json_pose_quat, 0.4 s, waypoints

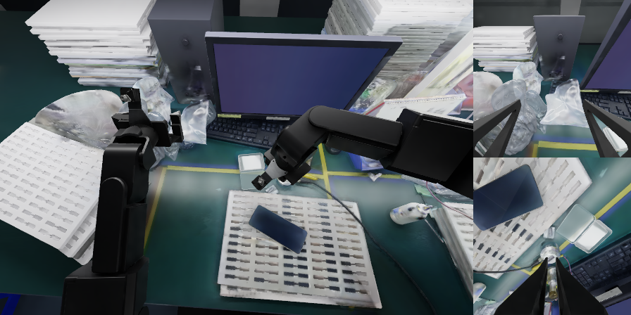R 443 -97 111, 3 1 -100, 78 62 4, 13. L 556 223 238, 94 -3 -33, -3 -100 0, 99. Base. Camera 219 24 606, 50 0 -87, -1 -100 -1
{"right": {"position": [0.443, -0.097, 0.111], "rotation": [0.012, 0.435, 0.900, 0.014], "gripper": 0.013}, "left": {"position": [0.556, 0.223, 0.238], "rotation": [0.009, 0.816, -0.015, 0.578], "gripper": 0.099}, "base": [0.000, 0.000, 0.000]}

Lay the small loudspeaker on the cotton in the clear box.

{"right": {"position": [0.436, -0.093, 0.065], "rotation": [0.000, 0.437, 0.899, 0.002], "gripper": 0.012}, "left": {"rotation": [0.009, 0.816, -0.016, 0.578]}}
